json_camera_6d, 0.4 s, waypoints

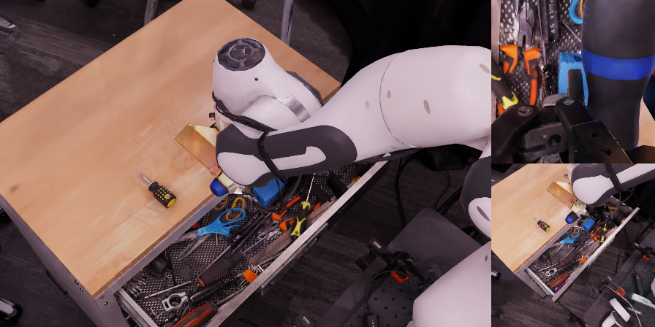R -10 9 1172, -1 49 87, -71 -61 34, 38. Camera 1088, 0 -53 -85
{"arm": {"position": [-0.010, 0.009, 1.172], "rotation": [-0.700, 0.622, -0.350, -0.714, -0.614, 0.337], "gripper": 0.038}}

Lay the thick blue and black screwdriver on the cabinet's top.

{"arm": {"position": [-0.088, -0.044, 1.242], "rotation": [-0.649, 0.643, -0.407, -0.761, -0.551, 0.342], "gripper": 0.000}}
